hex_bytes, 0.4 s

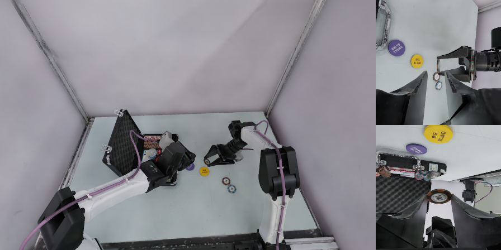R 103 757 440, -60 79 -14, 31 7 -95, 39. L 13 682 419, 34 51 79, 71 -69 15, 27. Camera 869, 0 75 66, 100 0 0

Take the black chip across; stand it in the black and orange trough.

7397DC8358137D884BAC28027FA7FF8087FF7F8ABA
